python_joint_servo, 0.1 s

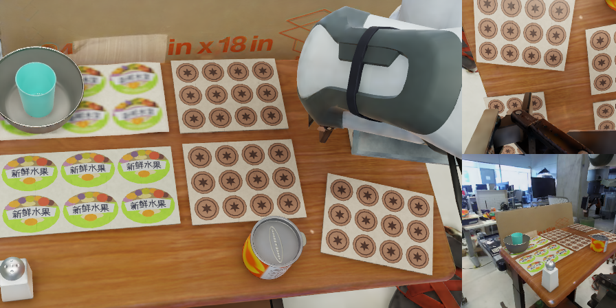R joints -8 18 -6 -127 0 147 -8, 540 -137 118, 2 -3 -100, 10 99 -3, 87. Camera 159 196 861, 43 -20 -88, -8 -98 19
arm.servo_j([-0.132, 0.306, -0.109, -2.221, -0.006, 2.558, -0.136])
arm.gripper.move(0.087)

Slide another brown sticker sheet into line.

arm.servo_j([-0.178, 0.433, -0.096, -2.040, 0.042, 2.477, -0.193])
